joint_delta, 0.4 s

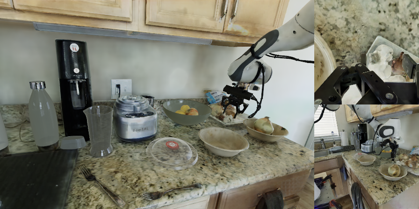R joints 16 37 -25 -101 30 142 38, 696 -74 80, 16 4 -99, 88 44 16, 60. Camera 93 668 394, 87 -39 -31, -39 -92 6

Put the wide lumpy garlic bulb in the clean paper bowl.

R495563501552500495515499
